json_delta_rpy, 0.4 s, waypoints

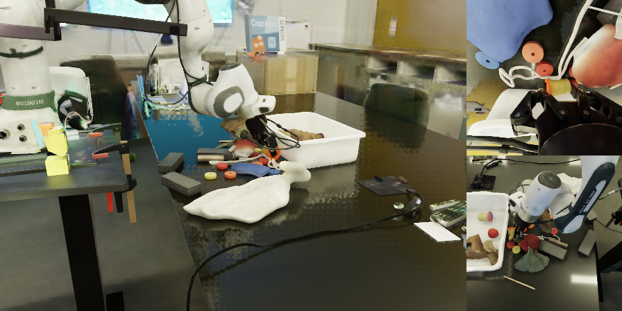R 716 48 27, 45 12 -89, -16 99 5, 60. Camera 195 -1127 463, 30 90 -33, 95 -31 0

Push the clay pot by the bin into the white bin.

{"arm": {"position": {"x": 0.1, "y": 0.3, "z": 0.1}, "rotation": {"roll": 0.1, "pitch": 0.0, "yaw": 0.0}, "grip": 0.22}}
